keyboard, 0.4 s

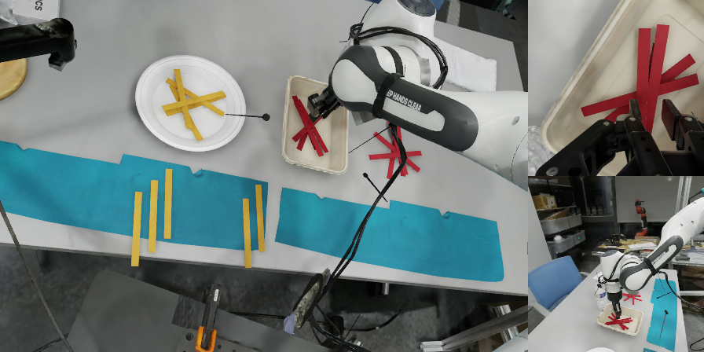R 394 805 515, -1 100 -4, -87 -3 -50, 27. Camera 865, 29 88 38, 95 -31 0

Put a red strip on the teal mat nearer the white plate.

> f17 x1
